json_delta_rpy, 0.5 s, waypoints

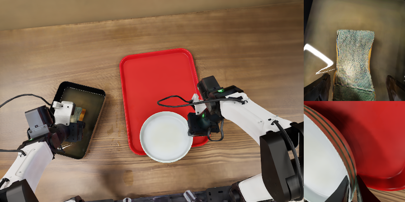R 219 -132 45, -18 36 -92, -5 -93 -35, 11. L 297 284 38, 48 -12 -87, -18 -98 4, 72. Camera 66 12 861, 33 -2 -94, -10 -99 -1

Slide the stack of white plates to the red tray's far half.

{"right": {"position": {"x": 110.3, "y": 12.8, "z": 24.1}, "rotation": {"roll": 0.1, "pitch": -6.9, "yaw": -4.0}, "grip": 0.05}, "left": {"position": {"x": 51.8, "y": 86.1, "z": 58.5}, "rotation": {"roll": -4.7, "pitch": 5.3, "yaw": -9.4}, "grip": 0.52}}
